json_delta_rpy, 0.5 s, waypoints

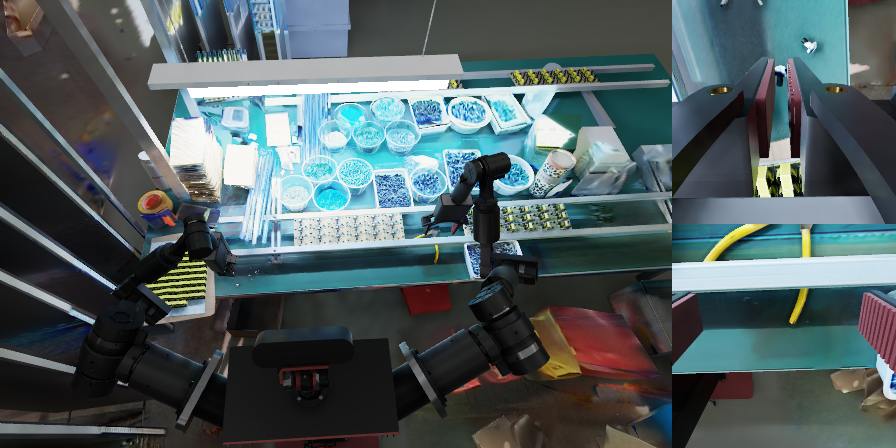R 454 -432 138, 3 1 -100, -1 -100 -1, 86. L 367 296 72, 2 -2 -100, -99 12 -3, 7. Camera -151 -43 1285, 50 -3 -87, -5 -100 0

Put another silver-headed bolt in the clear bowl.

{"right": {"position": {"x": 0.2, "y": -0.1, "z": 0.1}}, "left": {"position": {"x": 95.4, "y": -62.9, "z": 88.7}, "rotation": {"roll": -4.9, "pitch": -5.6, "yaw": 7.5}, "grip": 0.00}}
